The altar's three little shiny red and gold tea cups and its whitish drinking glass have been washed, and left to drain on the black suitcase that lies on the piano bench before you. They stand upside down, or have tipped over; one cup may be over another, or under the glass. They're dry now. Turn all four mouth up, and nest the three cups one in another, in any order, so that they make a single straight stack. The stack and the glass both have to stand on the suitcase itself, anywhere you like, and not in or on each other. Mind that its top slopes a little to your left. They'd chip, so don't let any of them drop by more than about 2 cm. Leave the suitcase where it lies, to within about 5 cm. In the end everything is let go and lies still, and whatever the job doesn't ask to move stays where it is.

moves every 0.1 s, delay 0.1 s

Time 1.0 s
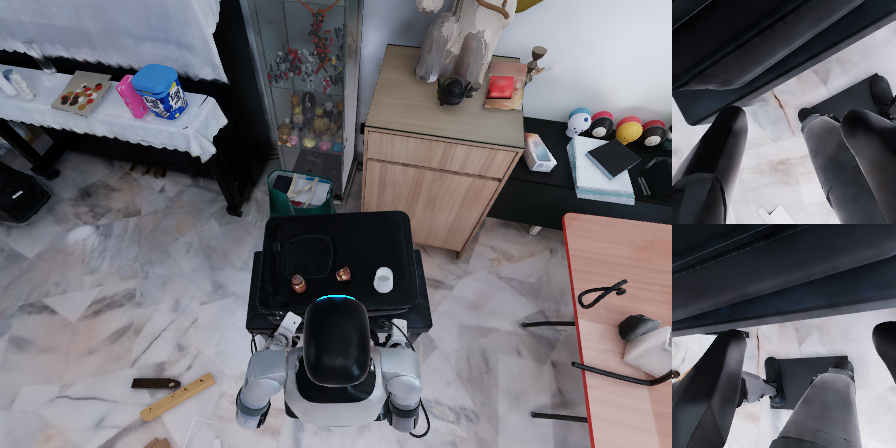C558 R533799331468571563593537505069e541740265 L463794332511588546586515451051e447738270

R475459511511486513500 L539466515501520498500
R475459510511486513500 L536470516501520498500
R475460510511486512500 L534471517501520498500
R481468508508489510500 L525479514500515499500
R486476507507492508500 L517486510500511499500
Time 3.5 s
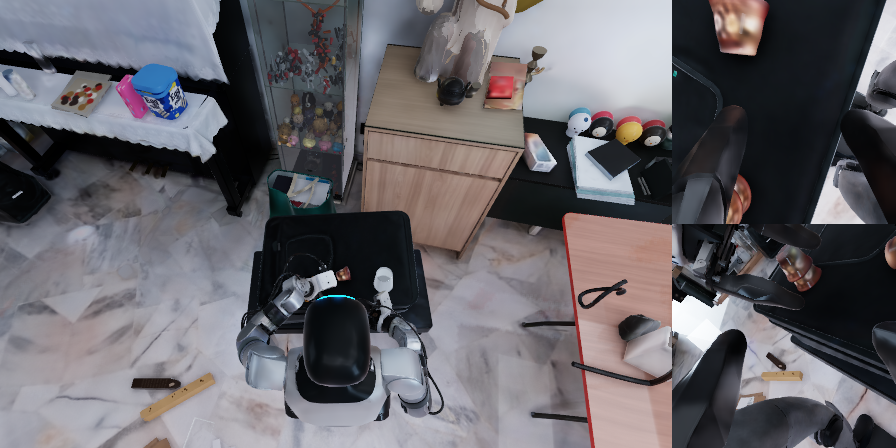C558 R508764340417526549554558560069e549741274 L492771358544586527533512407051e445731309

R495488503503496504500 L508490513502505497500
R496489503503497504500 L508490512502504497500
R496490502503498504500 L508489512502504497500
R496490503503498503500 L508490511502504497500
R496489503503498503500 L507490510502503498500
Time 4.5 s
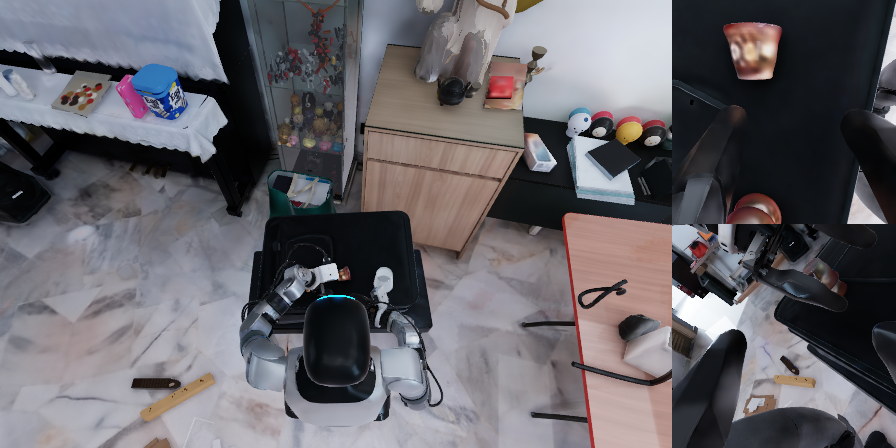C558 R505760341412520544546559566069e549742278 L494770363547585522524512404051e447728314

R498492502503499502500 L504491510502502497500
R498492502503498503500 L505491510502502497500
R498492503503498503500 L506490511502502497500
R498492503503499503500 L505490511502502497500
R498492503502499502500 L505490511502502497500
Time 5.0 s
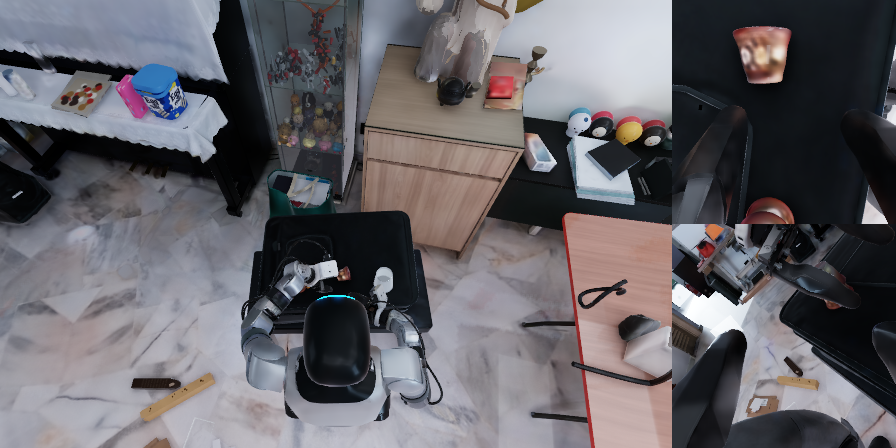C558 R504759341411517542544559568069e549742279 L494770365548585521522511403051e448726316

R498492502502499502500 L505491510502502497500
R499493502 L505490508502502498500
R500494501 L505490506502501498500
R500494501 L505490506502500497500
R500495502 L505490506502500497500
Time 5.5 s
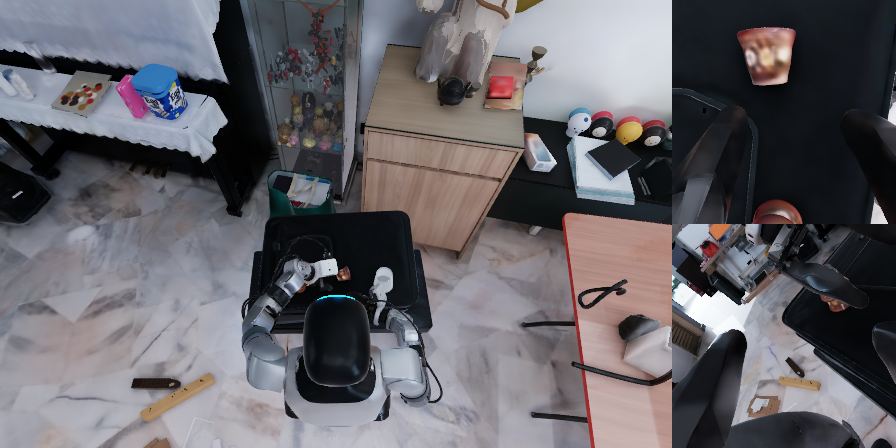C558 R503758342410516541542559569069e549742279 L494770366548585519520511403051e449726317

R500495502 L505490506502500497500
R501496501 L503491505502500498500
R501498501 L502494503
L502496502
L501498501
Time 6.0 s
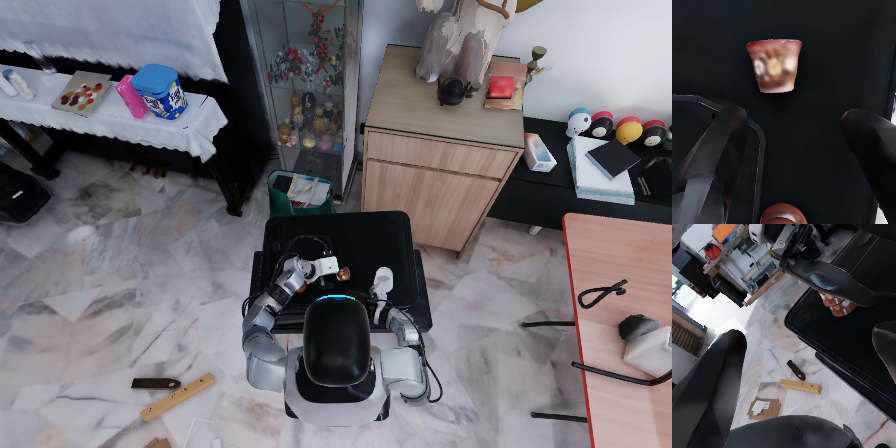C558 R503757342410515541542558570069e549742280 L495768368550584521520512403051e449725317

hold
hold
hold
L505509504504498501500
L511519508509496502500
L512527511509496503500
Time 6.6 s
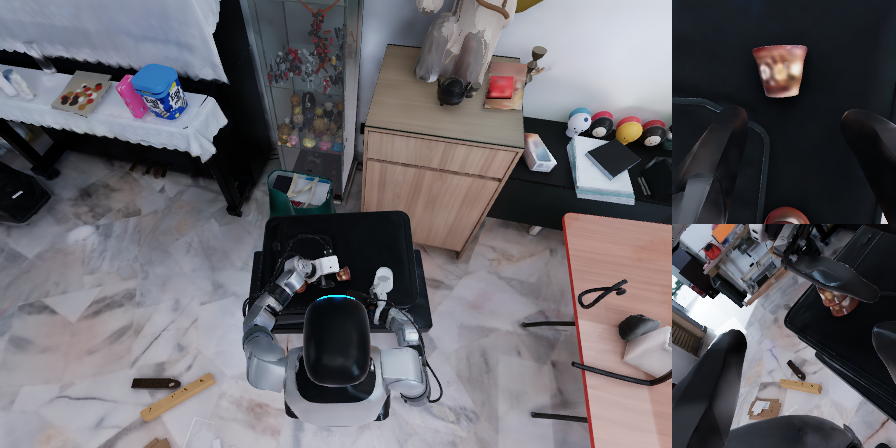C558 R504757342410515541542558570069e549742280 L497769369551583524521515403051e450726317

L509528511507497504500
L506525510505497504500
L504520508505498504500
L503516507504499504500
L501510504503500503500
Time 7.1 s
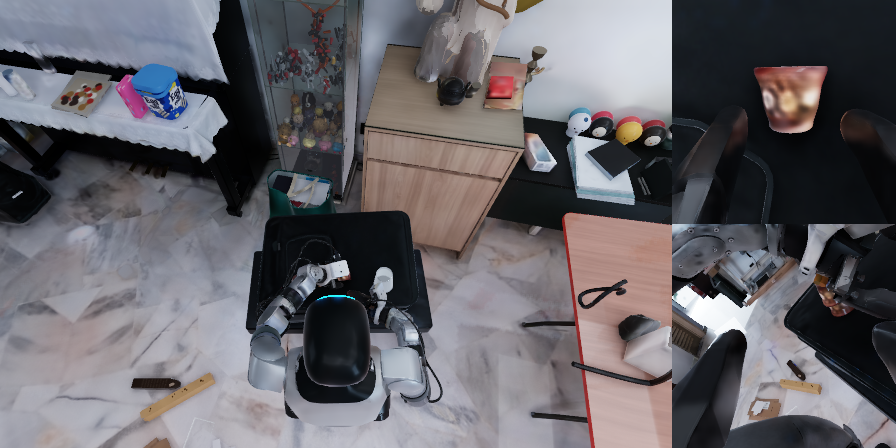C558 R504757342410515541542558570069e549742280 L502778373548581533526523406051e458728317

L500509503502501502500
L503508502
L501510503
L502508502
L501507502
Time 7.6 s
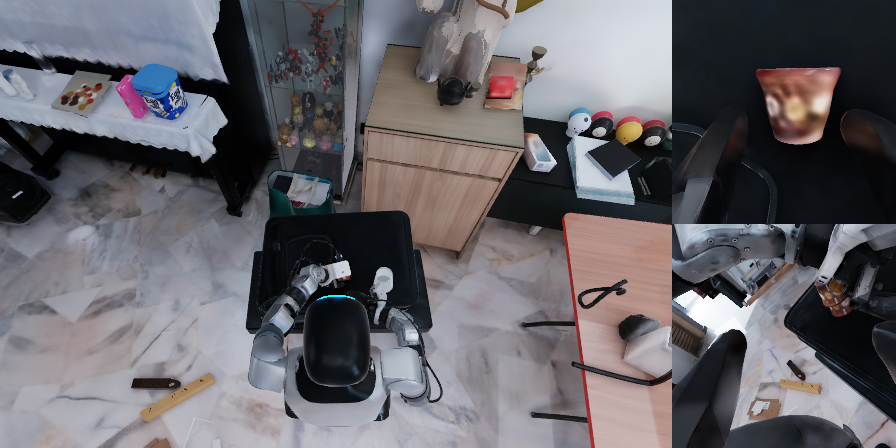C558 R504757342410515541542558570069e549742280 L504781374547581535526525407051e461728318

L500507502
L501507502
L500506501
L499504500
L500502500
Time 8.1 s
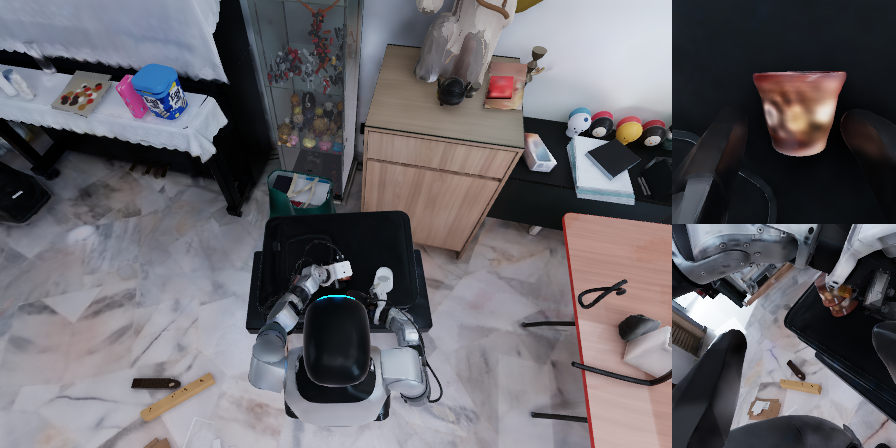C558 R504757342410515541542558570069e549742280 L505783375547581535526525407051e464727319

hold
L499502500
hold
hold
L501503499
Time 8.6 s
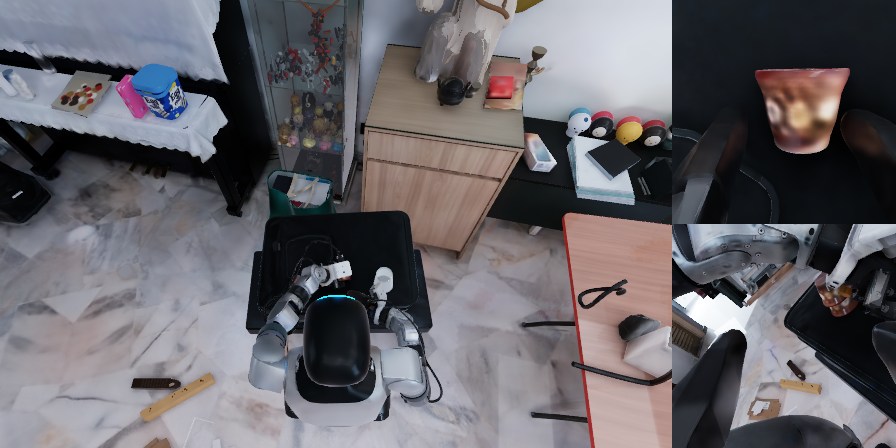C558 R504757342410515541542558570069e549742280 L504783375546581535526525407051e464726319

L502504499
L501503499
L500502499
hold
hold
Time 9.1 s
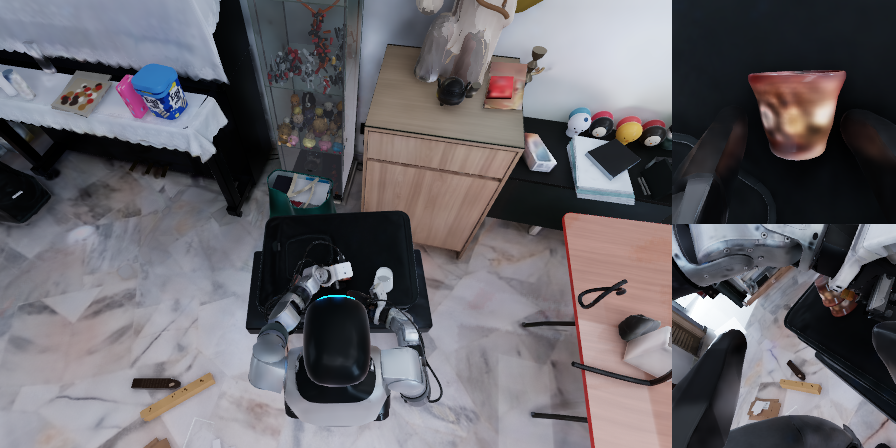C558 R504757342410515541542558570069e549742280 L505784375546581535525526407050e465726320

L500501499500500501478
L500501499500500501478
L499501499499500501487
L499501499499500500488
L499501499499500500488
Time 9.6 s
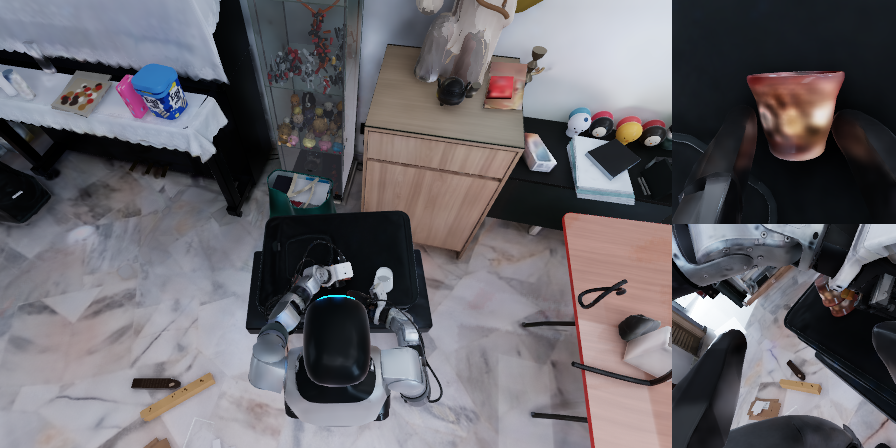C558 R504757342410515541542558570069e549742280 L505784375546582535525526407041e465726319

L499495500
L499489500
L501485500
R499500501 L498484498502500497490
R499500502501501500500 L495485496503500495490
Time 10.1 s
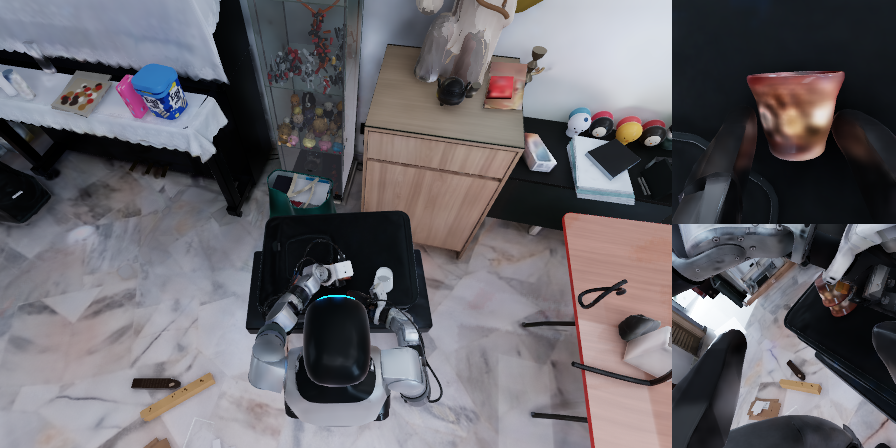C558 R504757342410515541542558570069e549742280 L504781374546582534524526406041e462727318

R499501503 L494483495504500493490
R498501504 L496481497504501492490
R497502506501501499500 L495482497505501491490
R496502508 L494485495505500489490
R495503509501502499500 L493485494506501488490
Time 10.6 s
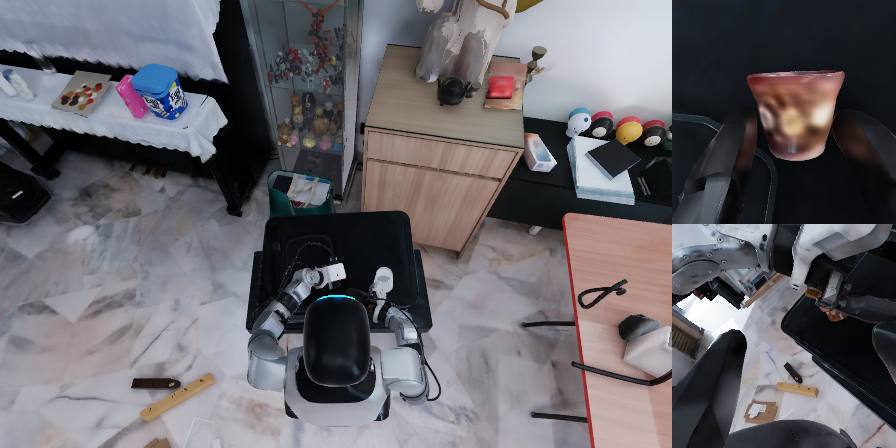C558 R503757344411515543543556570069e549742281 L500777371553576538526529408041e453731313

R495503509 L493483495507501488490
R495502507501501499500 L495484497506501490490
R496502508501501499500 L495484497506500489490
R495503508502501499500 L493486497505500489490
R495503508 L491486497506500489490
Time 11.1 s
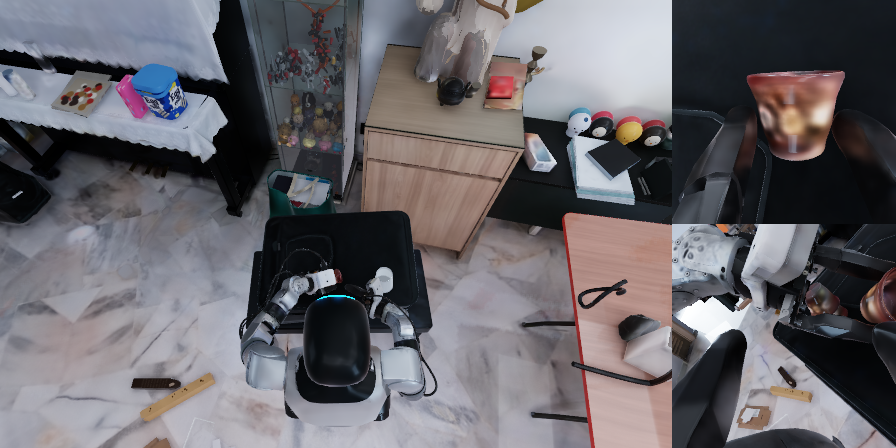C558 R501758348412515545545555570069e547743284 L497774368562566542528532409041e447733307

R496503507501502499500 L492486498506500490490
R496502507 L492486497505500491490
R496501506 L493487498504500492490
R496501506501501500500 L493488499504500492490
R496501505 L493490499504499493490
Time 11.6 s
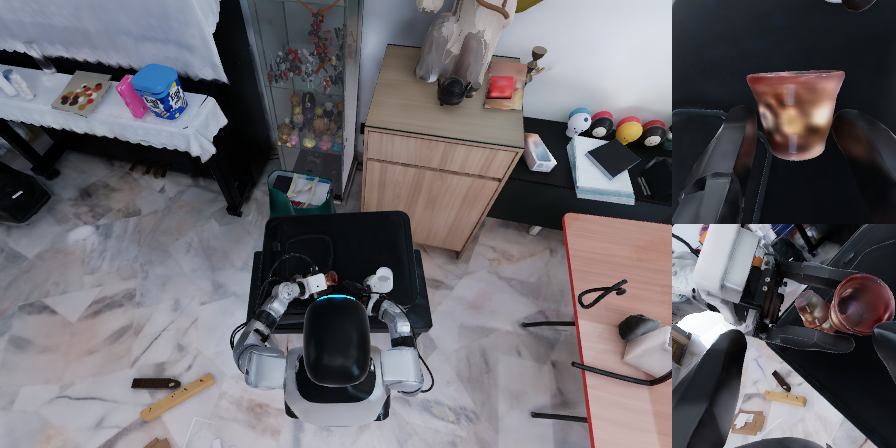C558 R500759351413515547547553570069e545743286 L494770365570556545530535411041e442733302

R496501505 L492491499503499493490
R496501505501500499500 L492492499503499494490
R496501504 L493492500503499494490
R496501504501501499500 L493494499502499495490
R496501504 L492494500502498495490
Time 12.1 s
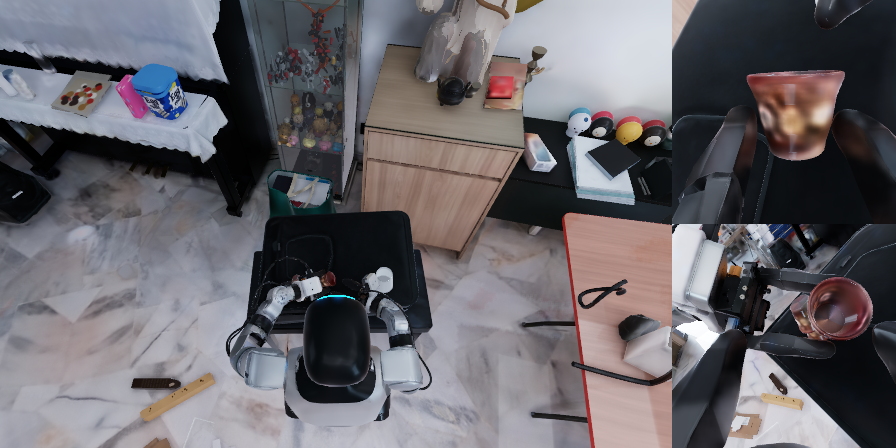C558 R499759353414515548548552570069e545743287 L492768364573549547532536412041e441734299

R497501504 L492494500502498496490
R497500504 L492494500502498496490
R497500504501500500500 L492494500502499496490
R496500503 L494494501502499496490
R496500503 L494495501501498496490
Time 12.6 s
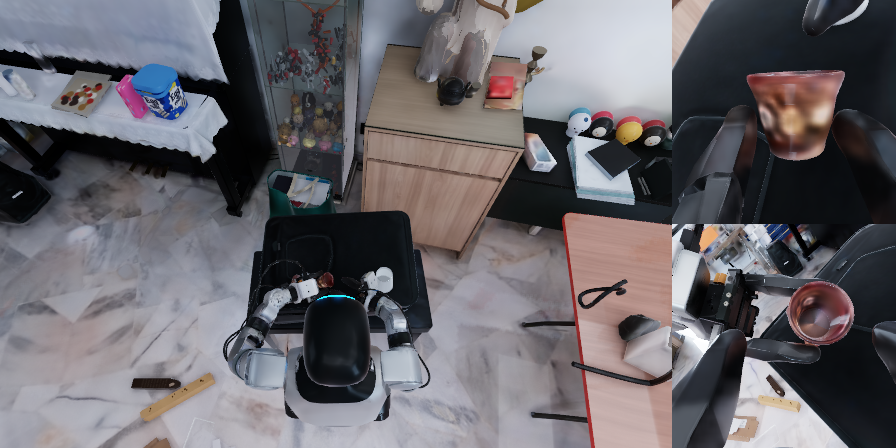C558 R498760355414515549549552570069e544743289 L490767363575545548533537413041e440734298

R496500504501500500500 L494496501500498497490
R496500505502501499500 L494496501501498497490
R496501505 L494496501501499497490
R496500504 L494497501
R496500502 L495497502
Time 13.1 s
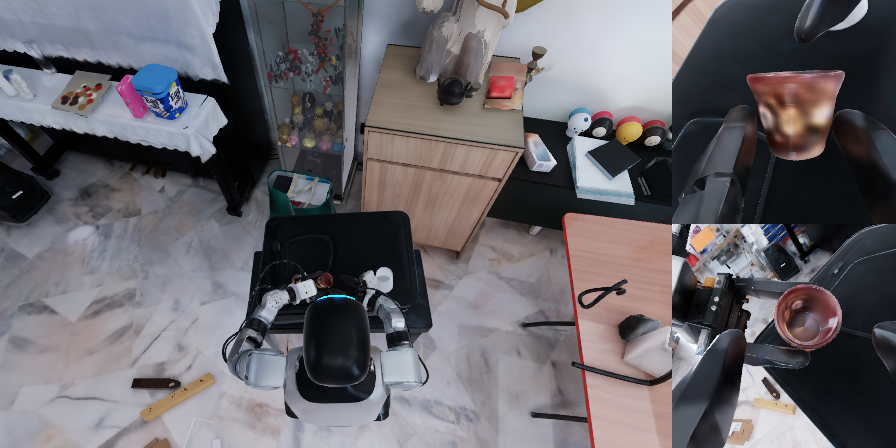C558 R498760356415515550550550571069e543743290 L490766362577543548534537414041e440734297

R497500501 L495497502
R497499501 L495497502
R497499501 L497498501
R497499500 L498499500
hold
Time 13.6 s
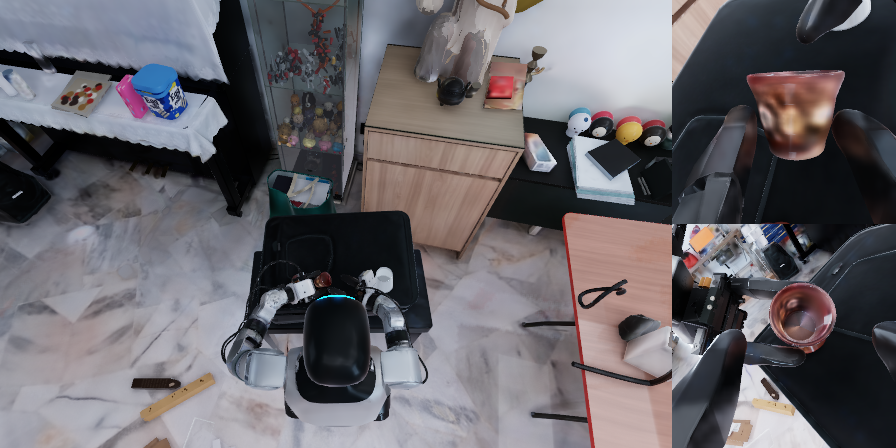C558 R497760357415515550550550571069e543743290 L489766363576542549535537414041e439734297

hold
hold
hold
R496500502
R493500504
R492501505
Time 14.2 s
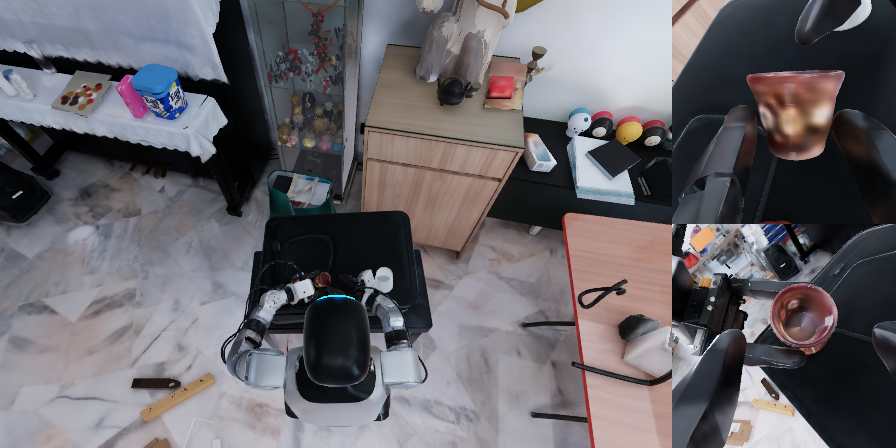C558 R496760357415515550550550571069e542743290 L488766363576542549536537414041e439734297

R493502505
R493502504
R493502504
R494502504
R495502503
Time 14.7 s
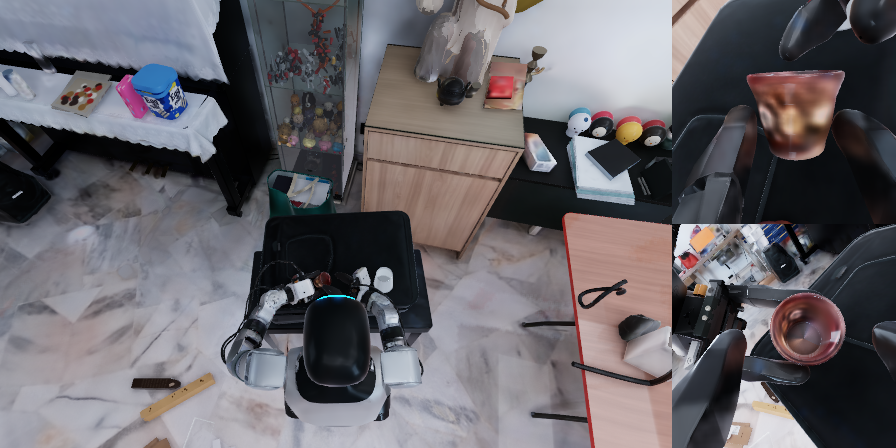C558 R493760359415515550550550571069e540743293 L488766363576542549535537414041e439734297

R497502502
R496501502
R496501502
R495501503
R495501503
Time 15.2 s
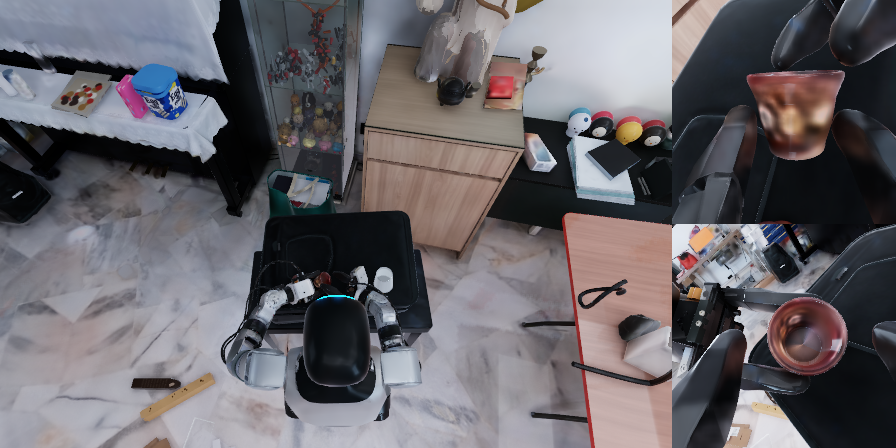C558 R491761360415515550551550571069e539743294 L488765363576542549535537414041e439734297

R495501503
R495501502
R496501502
R496501502
R495501503
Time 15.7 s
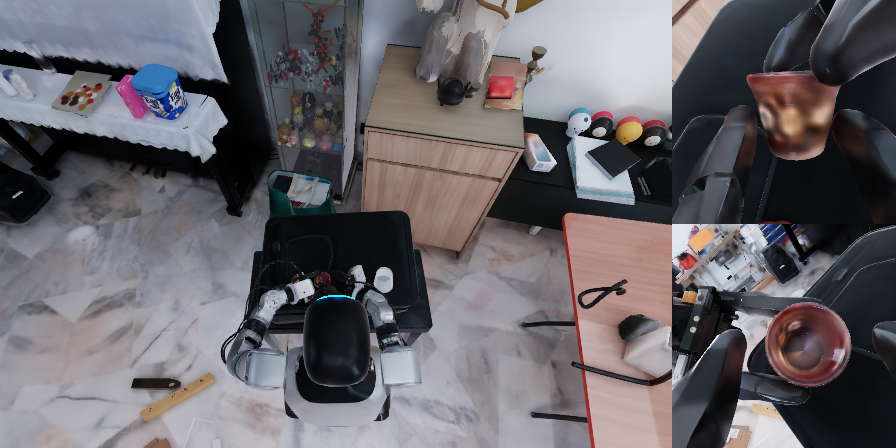C558 R489761361415515551551550571069e538743295 L488765363576542549535537414041e439734297

R495501503
R496501502
R498501501
hold
hold
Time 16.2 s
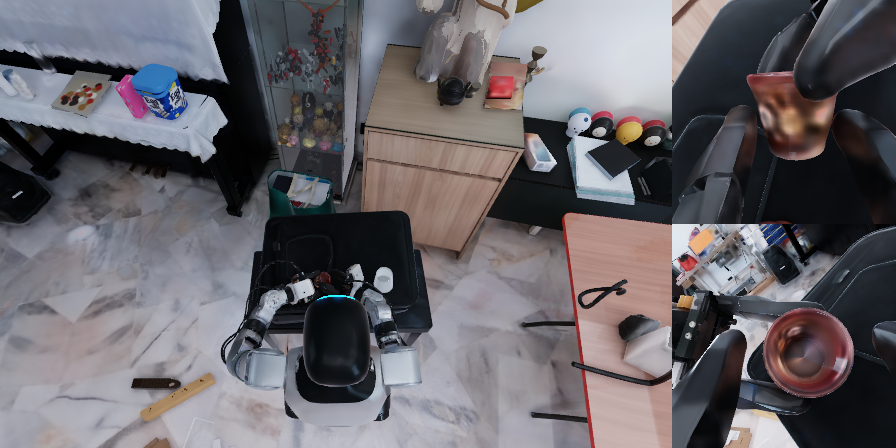C558 R488761362415514551550550570069e537743296 L488765363576542549535537414041e439734297

hold
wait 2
R499500500501500500467
R499500500501500500467
R500500500500500500480
R501500500500500500489
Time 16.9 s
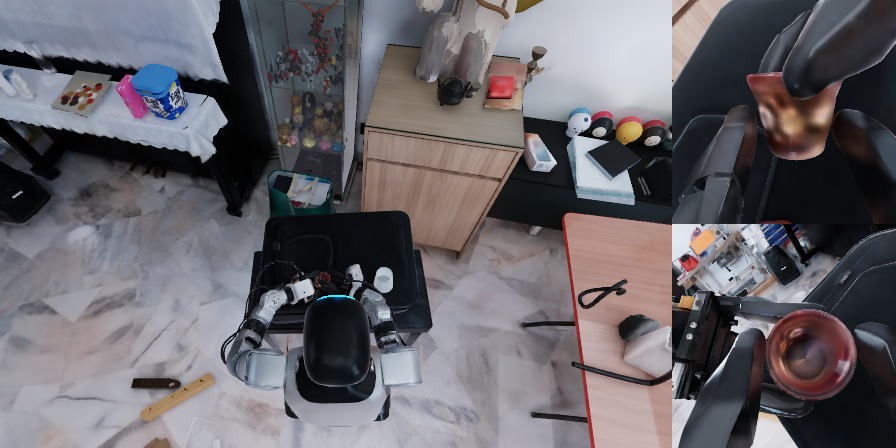C558 R488761362415514551550550571048e537743296 L488765363576542549535537414041e439734297

R500500500500500500489
R500500500500500500489
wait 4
L501500500500500500520
L501500500500500500520
L501500500500500500514
hold
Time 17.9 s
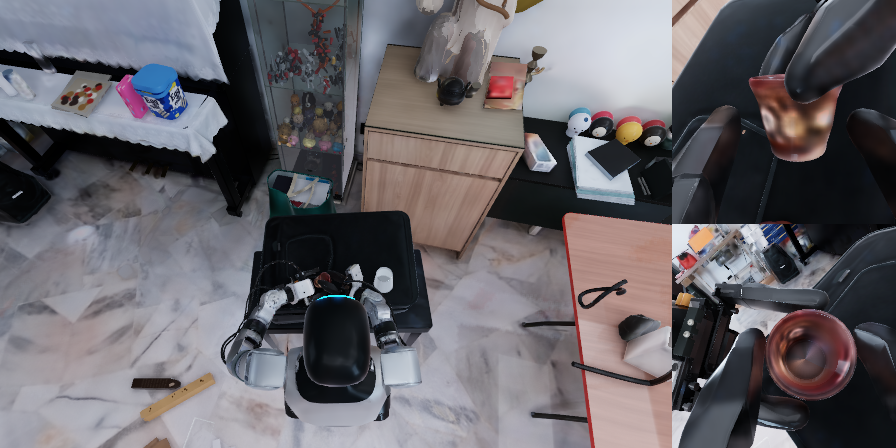C558 R488761362415514550550549571048e537743296 L488765363576541549535537414058e439734297

hold
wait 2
R503501501 L495498497
R505502503 L490495494
R506503504 L487493493
R507502504500501500490 L487491495500498499500
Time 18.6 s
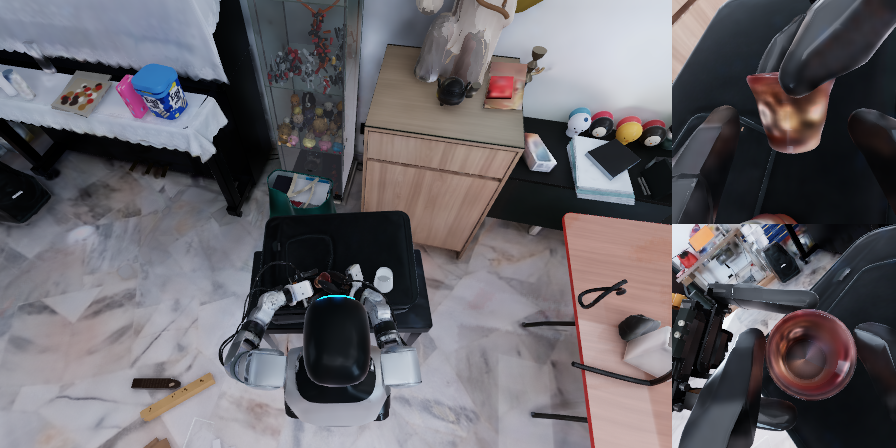C558 R488762363415515550550549571048e537743297 L486765361576542549535537414059e437733295

R506502503500501499490 L487490495
R505501502500500498490 L486490495499497499500
R504501501 L490492497
R505503501500499492490 L490495500497492496500
R507505501500499486490 L487498502495486494500
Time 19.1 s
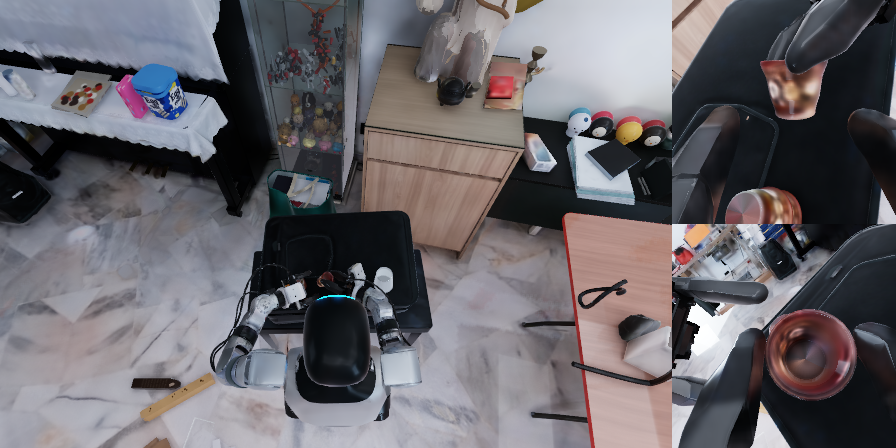C558 R490763363415517550551548571048e538742298 L482762358575541551538535415059e434732291

R508508500500498480490 L483500503494481492500
R508508500500498479490 L484500504494480492500
R509508500500498479490 L484501505493480491500
R509508500500498479490 L484503504493480491500
R509508500500498480490 L484505503493481492500
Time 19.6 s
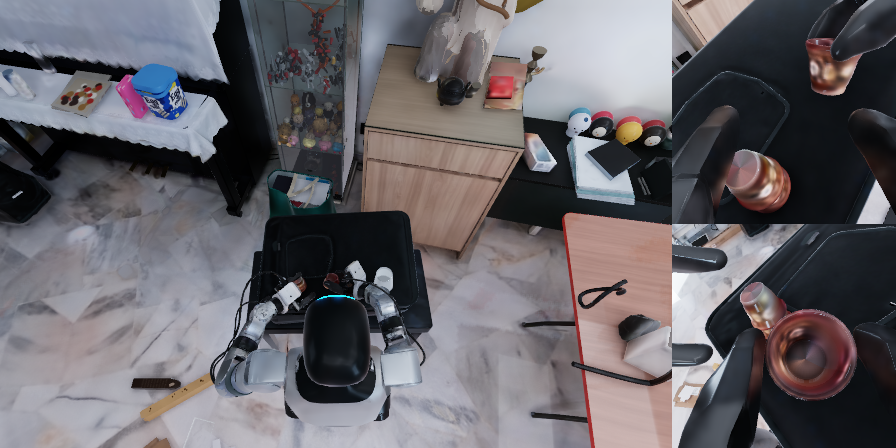C558 R494767363423542547561530573048e542741299 L475763359563538568566520428059e435733284

R509507501500498481490 L485506502494482493500
R508506501500499485490 L488505502495486494500
R507505501500500488490 L490506501496488495500
R507505501500500489490 L491507501496489496500
R508504502501500489490 L491508500496490496500
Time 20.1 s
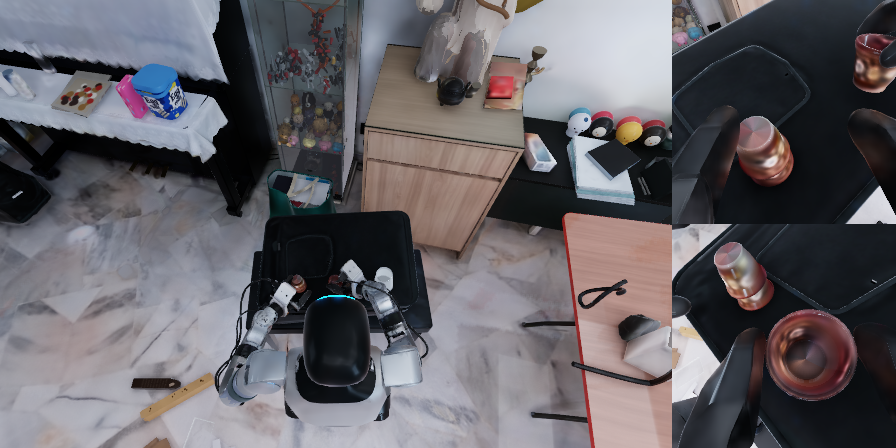C558 R497770363432558545564517575048e544740302 L471765360550538578582509443059e437735280

R508503502501500489490 L492507500496491496500
R506502502501500493490 L494505499497494497500
R505501502501500494490 L494506499497494498500
R506501503501500494490 L494507499497494498500
R506501503501500493490 L495507499497494498500
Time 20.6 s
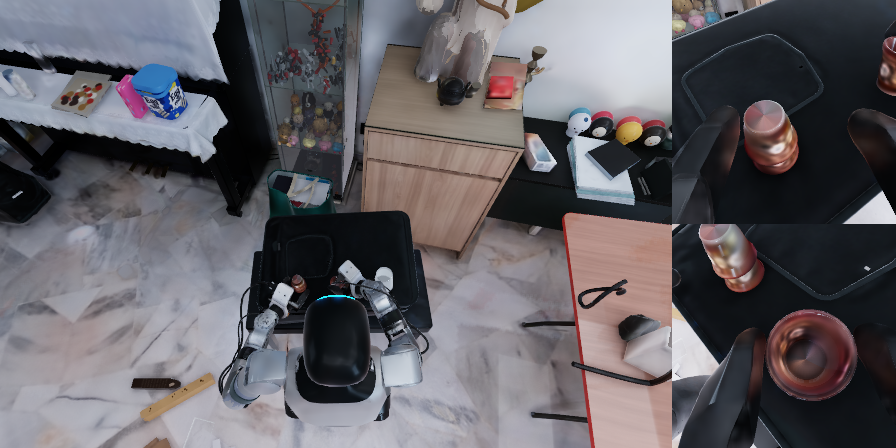C558 R498771363438565544564510576048e545739303 L468767361544539581587504451059e439736278

R506501503501500493490 L494507498497495498500
R506502503501501493490 L494508498497495498500
R506501503501501493490 L494508498497494498500
R506501503501501494490 L495508498497494498500
R505500503501501496490 L496506498498496498500
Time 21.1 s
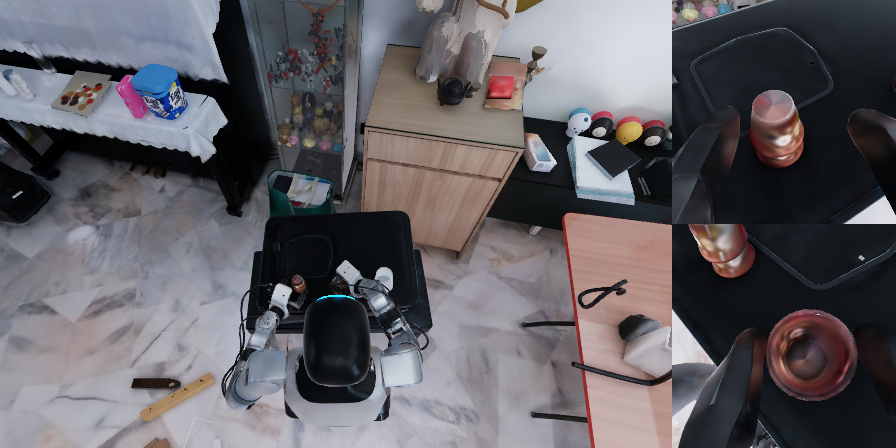C558 R499772363443570543564504577048e545739304 L467768361539539583591499458059e441737277

R506500503501501496490 L496506498498497498500
R506500503501501495490 L496507498498497499500
R506499504501500495490 L496507498498496498500
R505500504501501495490 L496508498498496498500
R506500503501501495490 L496507498498496498500
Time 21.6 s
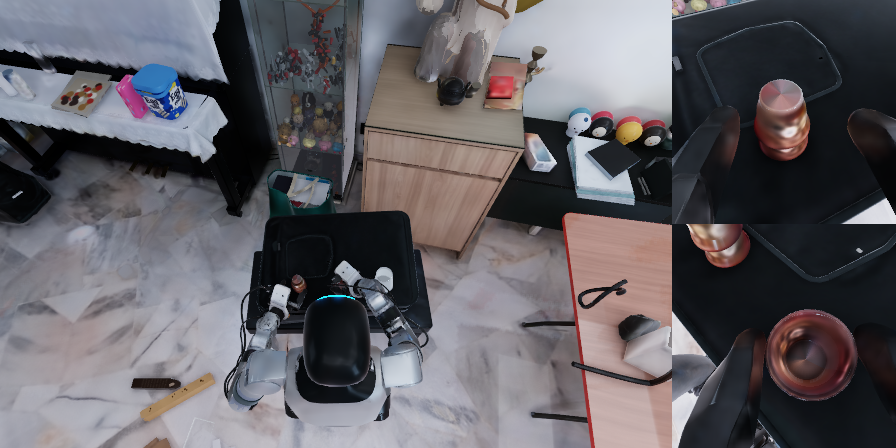C558 R500773363447573543563500577048e545738305 L465770361535540585593496463059e442737277

R505500503501501496490 L497506498498497499500
R503498503 L498504498
R504498504 L499504497
R504498504 L500504497
R504498504 L500504497
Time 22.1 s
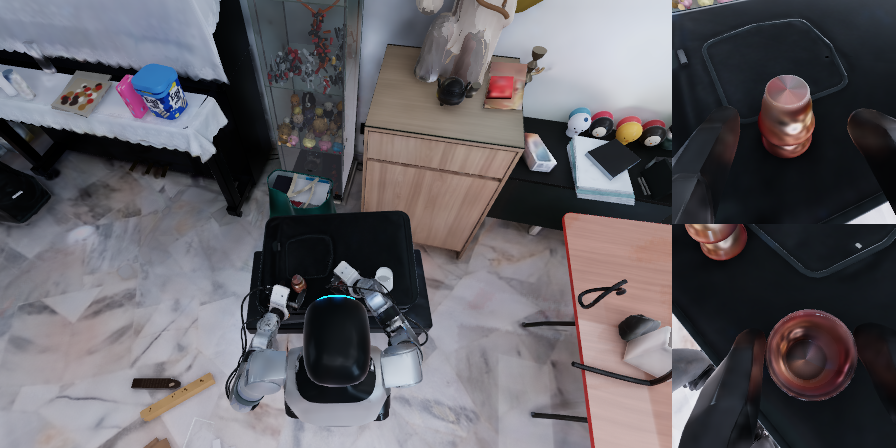C558 R501774362450575543563498578048e545738306 L464771361533540585594495466059e443738277

R503498503 L500503498
R503499503 L500502498
R502499502
hold
hold
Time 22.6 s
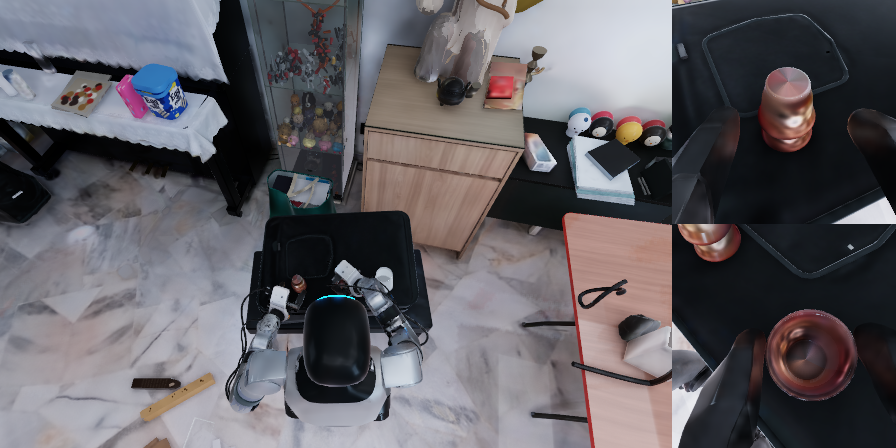C558 R501773363450575544564497577048e545738306 L464772360533541585594494467059e443738277

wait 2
R500504500 L501502504
R500507500 L502504508
R500506500 L502504507
R499507498 L502503507501500501500
R498507498 L503503507
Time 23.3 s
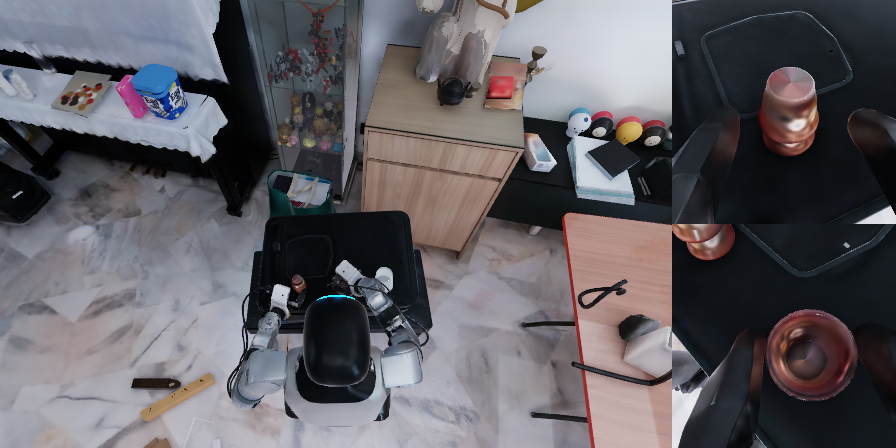C558 R502774364451575545564496577048e545738306 L464774362532542585594493467059e443738279

R498507497 L503503509
R498507497 L502503508501501502500
R498506497 L502502508
R498507497 L502502507
R497506497 L503502507
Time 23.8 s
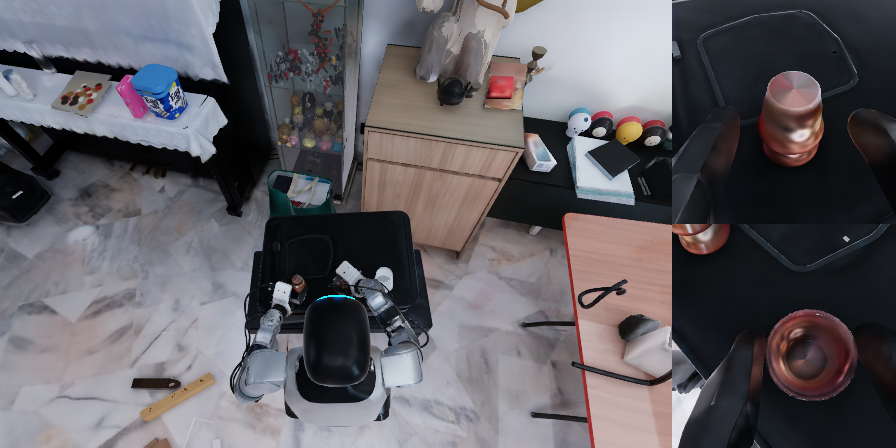C558 R503776364451575545564496577048e545738306 L465775365532542585594494467059e445739282

R497505497 L502501506
R498505497 L502500505
R498505497 L503500506
R498506497 L504500507
R497506497 L503500507
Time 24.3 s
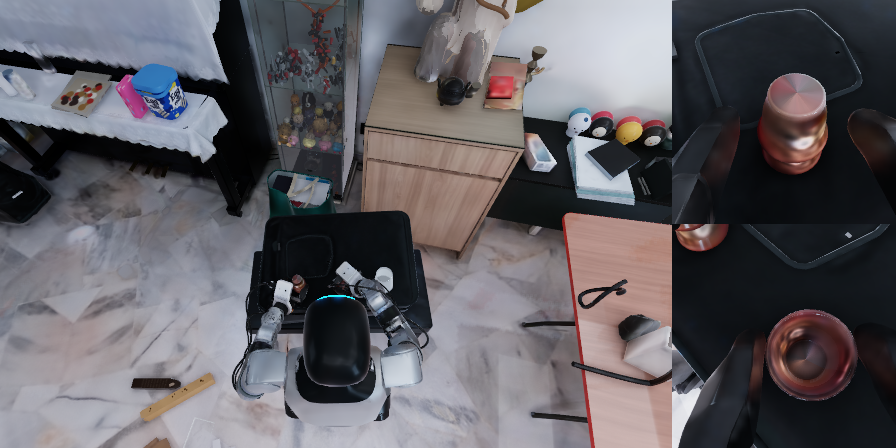C558 R503778364451575545564496577048e545738305 L466776367532542585594494467059e446739284

R497506497 L503501506
R498506497 L503500506
R498506496 L503500506
R498506496 L503500507
R497505497 L503500506
